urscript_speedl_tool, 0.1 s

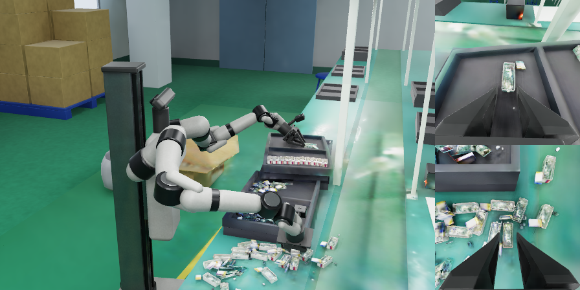R 248 820 1275, 14 88 46, 95 0 -31, 31. L 402 747 2066, 78 59 -20, -24 0 -97, 35. Base. Camera 875, 0 34 94, 100 0 0

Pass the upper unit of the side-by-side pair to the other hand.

speedl(in_tool([0.000, -0.001, 0.006, 0.00, 0.00, 0.00]), a=5) # right
rq_move(170) # right
speedl(in_tool([0.053, -0.007, -0.061, 0.00, 0.00, 0.00]), a=5) # left
rq_move(155) # left
set_base([0.000, 0.000, 0.00])
